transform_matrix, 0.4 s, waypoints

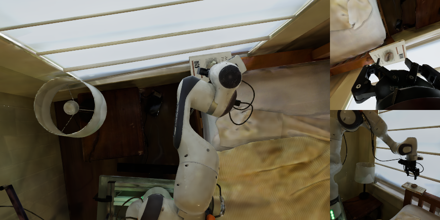R 611 -204 229, 20 -3 -98, 15 99 0, 87. Camera 395 -7 1348, 5 0 -100, 6 -100 0
matrix: -0.967 0.154 0.201 0.611 0.151 0.988 -0.031 -0.204 -0.203 0.001 -0.979 0.229; gripper: 0.087

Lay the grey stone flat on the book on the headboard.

matrix: -0.967 0.154 0.203 0.571 0.151 0.988 -0.030 -0.195 -0.205 0.001 -0.979 0.245; gripper: 0.088
